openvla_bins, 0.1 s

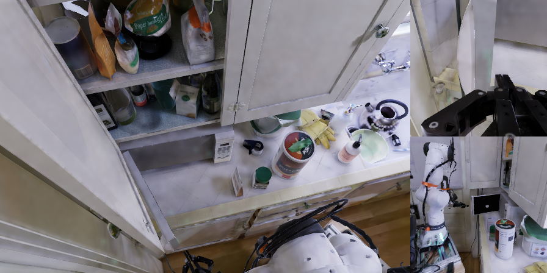R -63 421 1084, -52 -57 64, 84 -48 26, 1. Camera 1314, 0 -45 -89

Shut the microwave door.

121 130 127 128 128 128 2
